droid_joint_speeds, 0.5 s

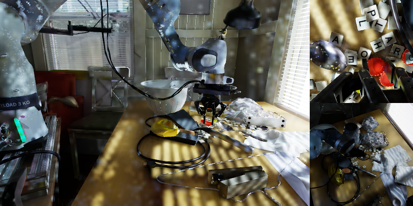R joints -15 50 11 -89 -13 139 -40, 693 -70 18, 0 0 -100, -67 74 0, 32. Camera 151 -671 315, 40 88 -27, 91 -42 1

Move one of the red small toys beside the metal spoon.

[0.00, -0.01, 0.00, -0.01, 0.00, 0.00, 0.00, 1.00]
